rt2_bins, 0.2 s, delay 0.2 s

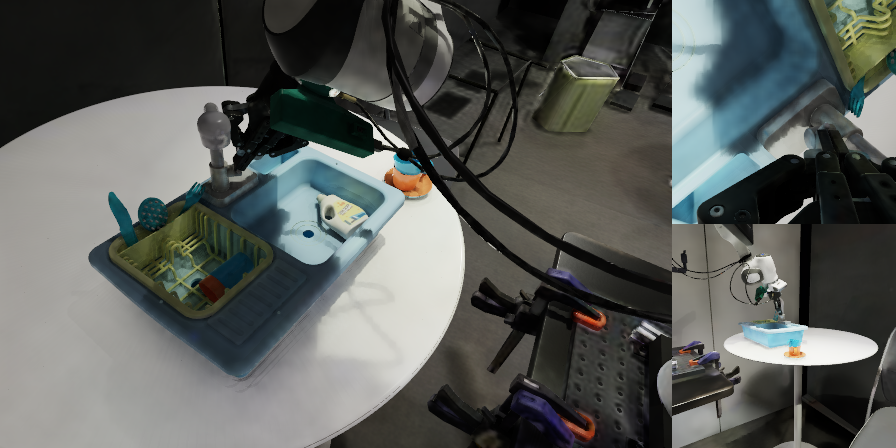R 668 48 165, 48 20 -85, 53 70 47, 0. Camera 338 432 524, 30 -66 -69, -87 -49 9

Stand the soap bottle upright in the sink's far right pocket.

0 127 129 128 129 128 127 254
